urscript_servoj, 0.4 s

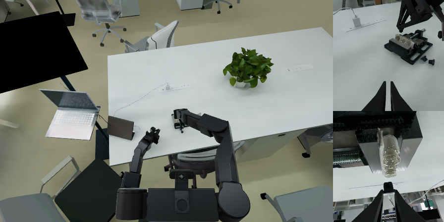R joints -80 6 115 -53 57 27 -17, 659 -20 91, 58 21 -78, -19 97 12, 16. L joints 13 -13 -9 86 18 -25 -25, 516 122 78, 80 -52 -30, -55 -84 0, 6. Camera -82 46 1257, 55 1 -84, 0 -100 -1
servoj([-1.3942, 0.1080, 2.0120, -0.9165, 0.9996, 0.4724, -0.2929]) # right
rq_move(213) # right
servoj([0.2192, -0.2212, -0.1637, 1.4994, 0.3065, -0.4310, -0.4306]) # left
rq_move(239) # left

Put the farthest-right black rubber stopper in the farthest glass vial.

servoj([-1.3808, 0.1063, 2.0044, -0.9142, 1.0040, 0.4629, -0.2881]) # right
rq_move(223) # right
rq_move(237) # left
